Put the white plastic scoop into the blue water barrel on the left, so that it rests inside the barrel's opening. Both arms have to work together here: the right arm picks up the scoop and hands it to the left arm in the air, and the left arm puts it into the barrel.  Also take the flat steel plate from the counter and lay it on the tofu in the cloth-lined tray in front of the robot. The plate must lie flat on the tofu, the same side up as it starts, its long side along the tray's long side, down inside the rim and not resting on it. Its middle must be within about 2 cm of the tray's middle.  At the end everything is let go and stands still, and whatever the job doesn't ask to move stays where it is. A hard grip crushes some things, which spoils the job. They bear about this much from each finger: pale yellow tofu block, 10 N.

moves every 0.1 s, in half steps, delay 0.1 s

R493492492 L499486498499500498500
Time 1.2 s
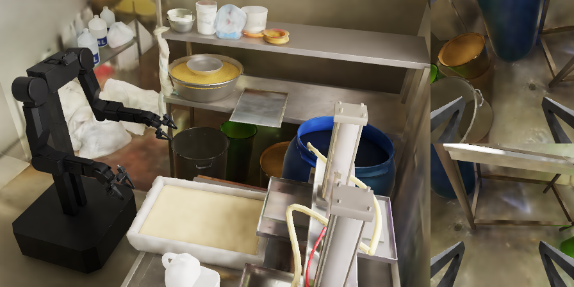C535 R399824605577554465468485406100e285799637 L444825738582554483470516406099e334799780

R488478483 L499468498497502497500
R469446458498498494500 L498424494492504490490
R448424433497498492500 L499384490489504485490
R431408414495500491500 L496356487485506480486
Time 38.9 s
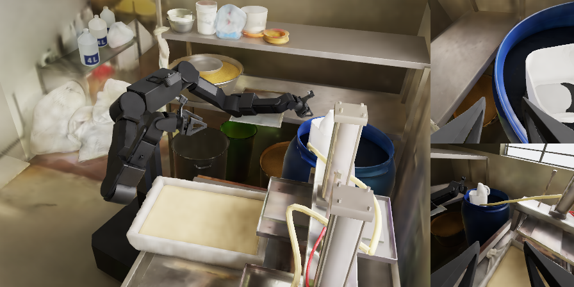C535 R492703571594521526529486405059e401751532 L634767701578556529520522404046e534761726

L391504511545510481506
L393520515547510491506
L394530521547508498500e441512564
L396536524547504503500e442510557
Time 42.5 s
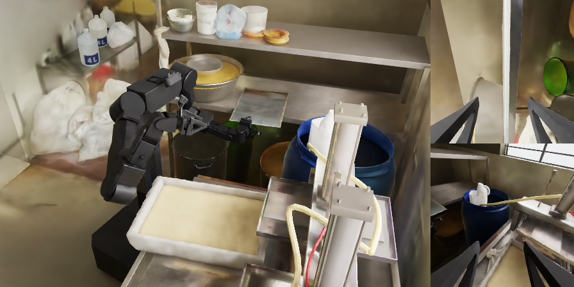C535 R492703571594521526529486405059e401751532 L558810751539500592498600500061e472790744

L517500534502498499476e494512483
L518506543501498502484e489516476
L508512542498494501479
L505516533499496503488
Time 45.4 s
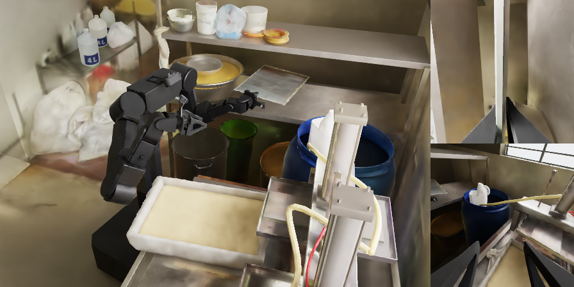C535 R492703571594521526529486405059e401751532 L567761748560497580497600506006e473791742

L495452496504502483495
L496458498504502488494
L500470500505502492494
L501480502
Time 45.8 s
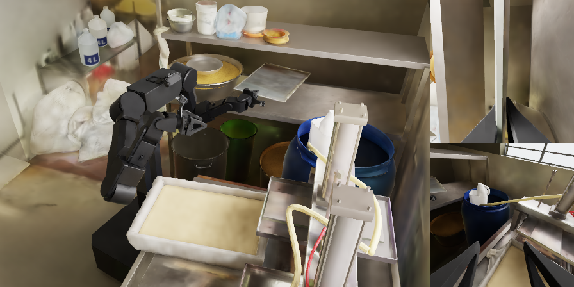C535 R492703571594521526529486405059e401751532 L567757747561494579502600506006e474791742

L499490503
hold
hold
hold
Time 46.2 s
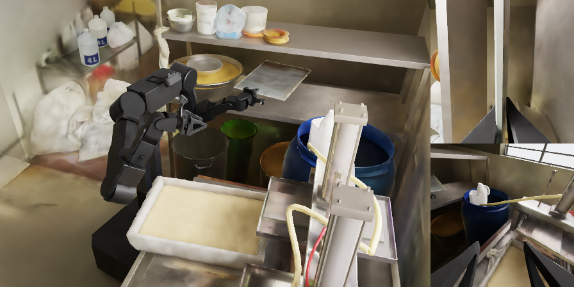C535 R492703571594521526529486405059e401751532 L566755747561492579504600507006e474790743

B498496500
B494493500
B490490499
B487487499
B485486499
B485485499
B485485498
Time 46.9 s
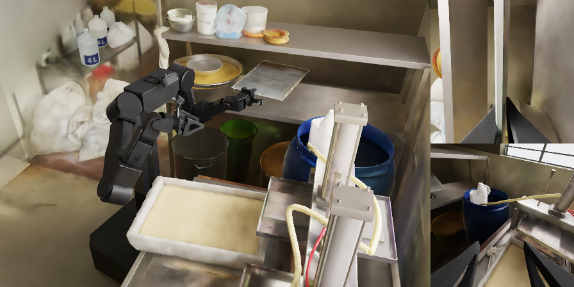C535 R489703570594521526529486405059e397751531 L563755746561492579504600508006e471790742

B485485498
B485485498
B484486498
B484486498
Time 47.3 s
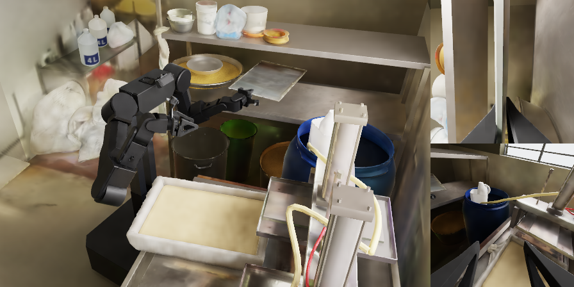C535 R483703569594521526529486405059e392751530 L558755745561492579504600508006e466790741

B484486499
B484486499
B485485499
B485485498
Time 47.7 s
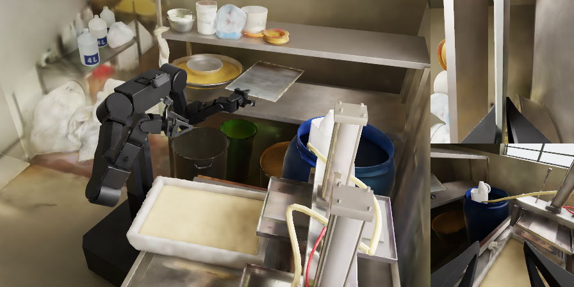C535 R478703568594521526529486405059e387751529 L553755744561492578504600508006e461790740

B485485498
B484485498
B484485498
B484486499
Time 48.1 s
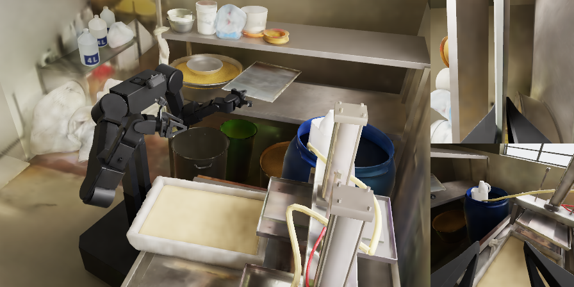C535 R473703567594521525529486405059e381751528 L549755742562492578504600508006e456790739

B484486499
B485486499
B485486498
B485485498
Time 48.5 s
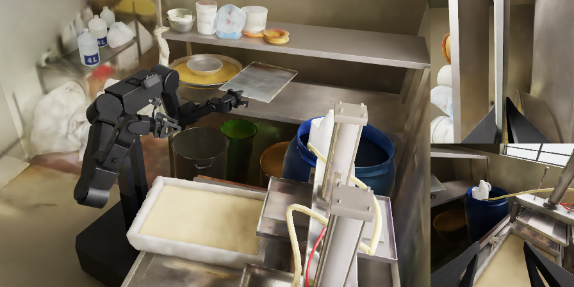C535 R468703566594521525528486405059e376751527 L544755741562492578504600508006e451790738

B485485498
B484485498
B484485499
B484485499
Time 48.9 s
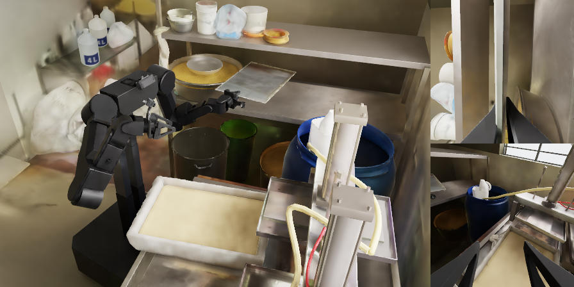C535 R463703565595521525528486405059e371751527 L540755740562492578504600508006e447790737

B484486499
B485486498
B485486498
B485485498
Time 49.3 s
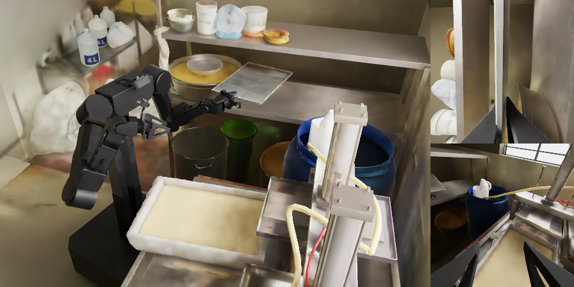C535 R458703564595521525528486405059e366751526 L535755739562492578504600508006e442790736

B485485498
B484485499
B484485499
B484486498
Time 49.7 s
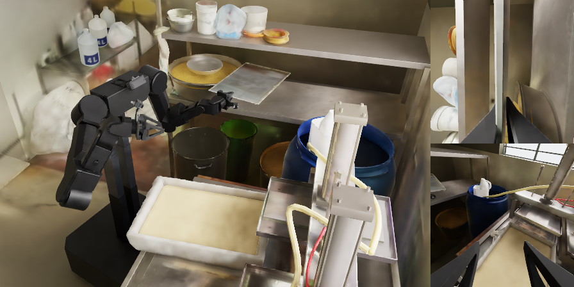C535 R452703563595521524528486405059e360751525 L530755737563492578504600508006e437790735

B484486498
B485486498
B485485499
B485485499
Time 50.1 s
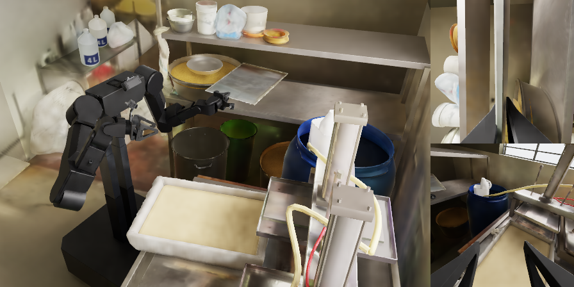C535 R446703562595521524527486405059e354751524 L525755736563492577504600508006e432790734

B485485499
B484485498
B484485498
B484486498
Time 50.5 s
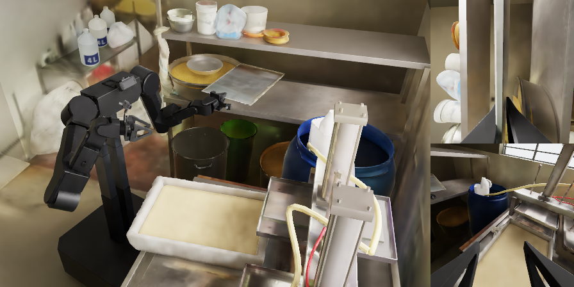C535 R441703561595521524527486405059e349751524 L520755735563492577504600508006e428790733

B484486498
B485486499
B485486499
B485485499
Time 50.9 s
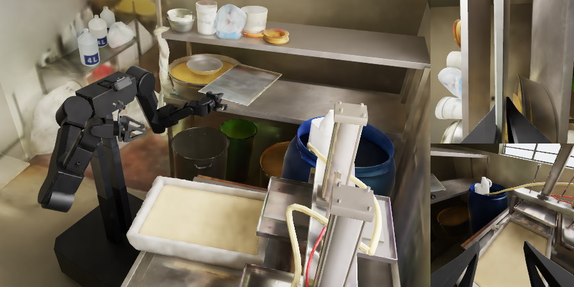C535 R437703560595521524527486405059e344751523 L516755734563492577504600508006e424790732

B485485498
B484485498
B484485498
B484485498
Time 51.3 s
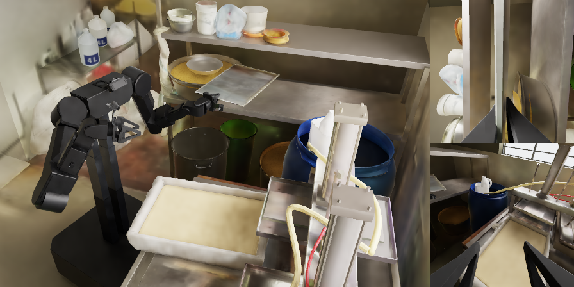C535 R431703559595521523526486405059e338751522 L511755732563492577504600508006e418790731

B484485499
B485486499
B485486499
B485486498
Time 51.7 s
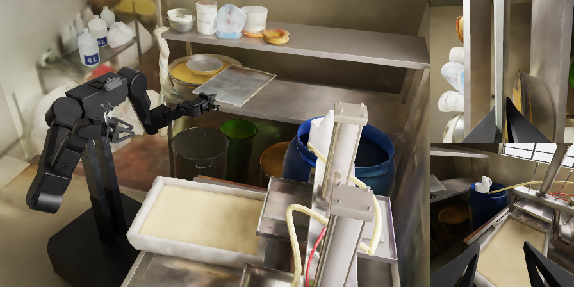C535 R425703558595521523526486404059e333751521 L506755731564492577504600508006e413790730

B485486498
B484485498
B484485498
B484485499
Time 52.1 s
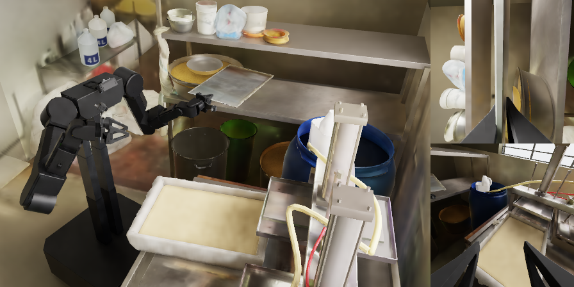C535 R420703557595521523526486404059e328751521 L501755730564492576504600508006e409790729

B484485499
B485485498
B485485498
B485486499
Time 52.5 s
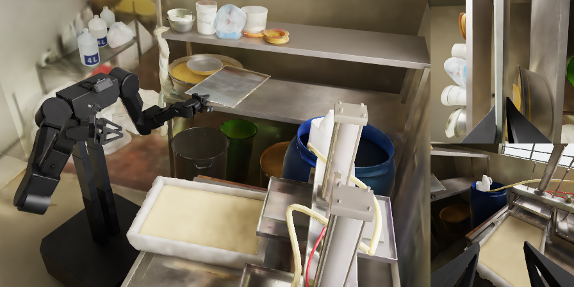C535 R416703556595521523526486404059e323751520 L497755729564492576504600508006e404790729

B485486499
B484486499
B484486498
B484485498
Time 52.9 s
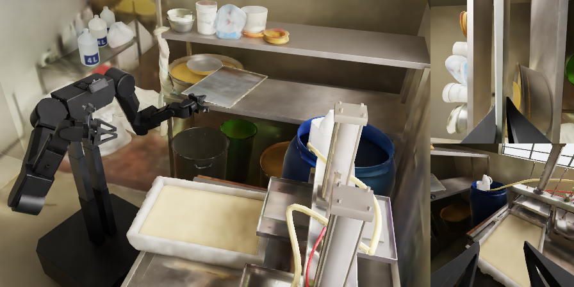C535 R410703555595521522525486404059e317751520 L491755728564492576504600508006e399790728

B484485498
B485485498
B485485498
B485485499
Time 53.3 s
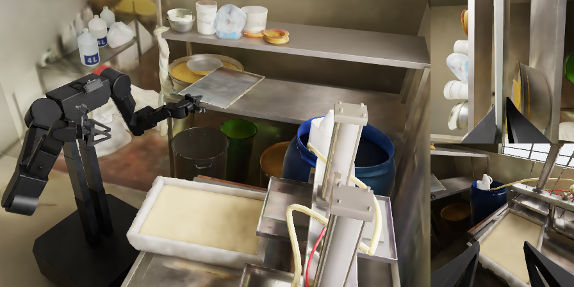C535 R405703554595521522525486404059e312751519 L487755727565492576504600508006e395790727

B485486499
B484486499
B484486499
B484485498
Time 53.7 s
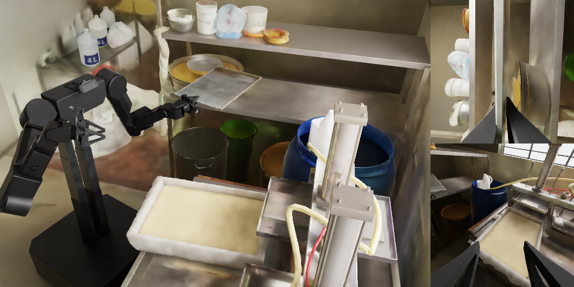C535 R399703553595521522525486404059e306751518 L482755725565492576504600508006e389790726

B484485498
B485485498
B485485498
B485485499
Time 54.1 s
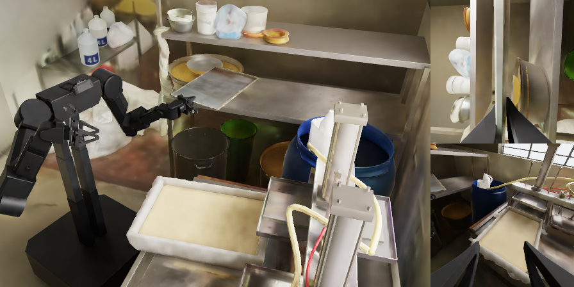C535 R394703552595521521524486404059e301751518 L477755724565492575504600507006e385790725

B485486499
B484486499
B484486498
B484485498
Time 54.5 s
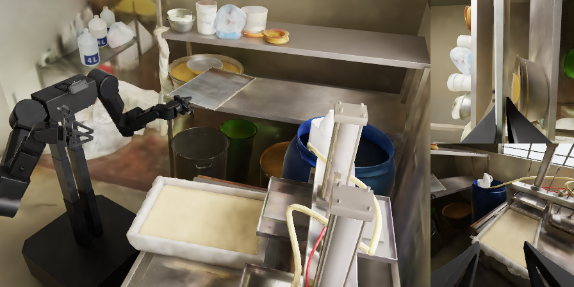C535 R389703552595521521524486404059e296751517 L473755723565492575504600507006e380790724

B485485498
B485485498
B485485499
B488489499
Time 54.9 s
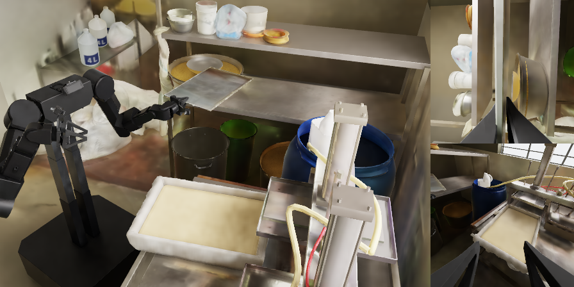C535 R383703551596521521524486404059e290751517 L467755722565492575504600507006e375790724

B492492499
B495496499
hold
hold
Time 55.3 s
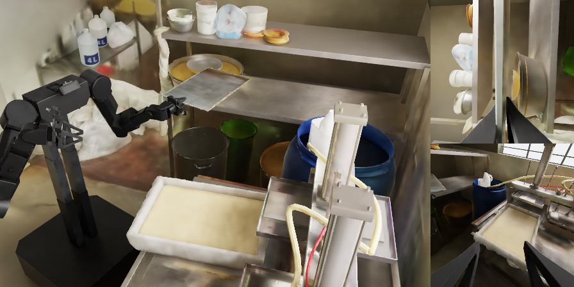C535 R380703550596521521524486404059e287751516 L465755721566492575504600507006e372790723

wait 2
L498502484500502500494
L496504468498506501494
L489508428498516501494
L483508396497522500494
L476510373496528498494
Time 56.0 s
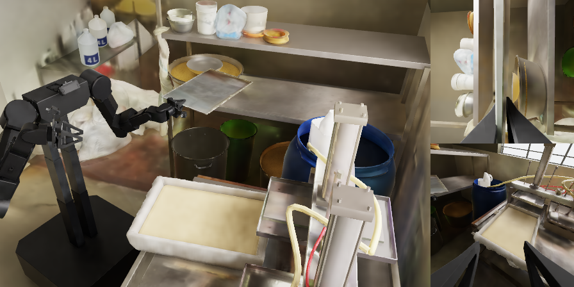C535 R380703550596521521524486404059e287751516 L464756714569491571503600509006e372791722

L478514369494530499494e493530443
L476514373494528499494e493530440
L474512373493526500494
L475512372496528501494
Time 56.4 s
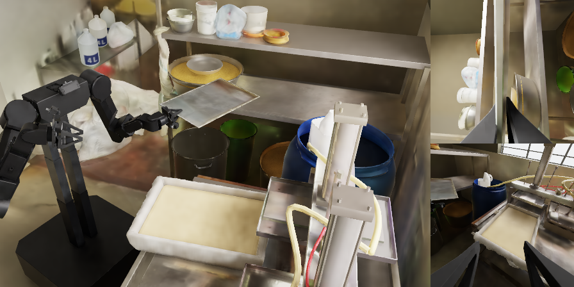C535 R380703550596521521524486404059e287751516 L461759691582492557504600508006e372795714

L475508372493528500494
L475508372493526500494
L474508370493526500494
L477510371493526500494e504522428
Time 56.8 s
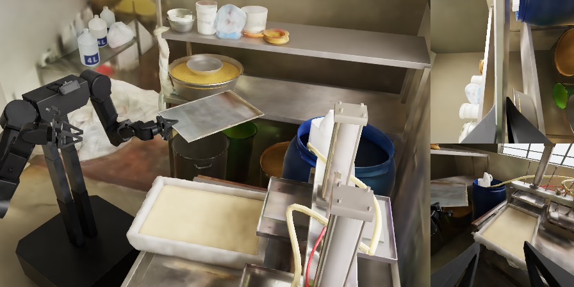C535 R380703550596521521524486404059e287751516 L457761668591492542505600508006e375797707

L478514369494526502494e504520425
L479520367494526505494
L479520364496528505494
L478516365495528504494
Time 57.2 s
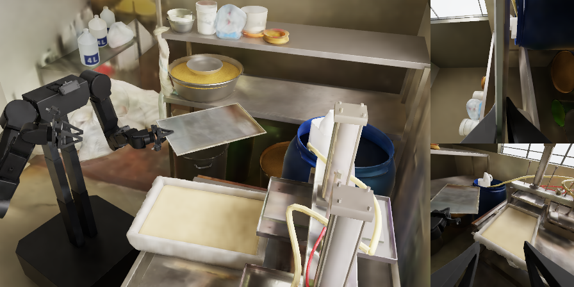C535 R380703550596521521524486404059e287751516 L453764645596493526506600507006e377799697

L478512365494526502494
L478510365494526502494
L478510362494526505494
L476506363495526504494
